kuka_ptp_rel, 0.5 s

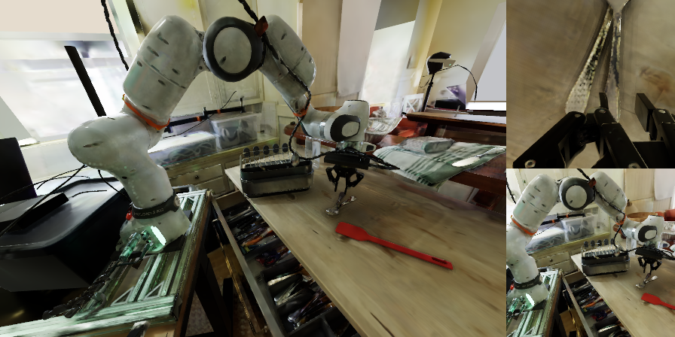R joints -2 47 12 -90 -15 133 -30, 675 86 38, -6 -4 -100, -72 69 2, 29. Camera 291 -451 451, 5 90 -43, 99 -11 -11

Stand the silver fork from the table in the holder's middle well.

PTP_REL {A1 0.22, A2 1.41, A3 -0.36, A4 0.40, A5 -0.16, A6 1.03, A7 0.08}
GRIP(28.7)
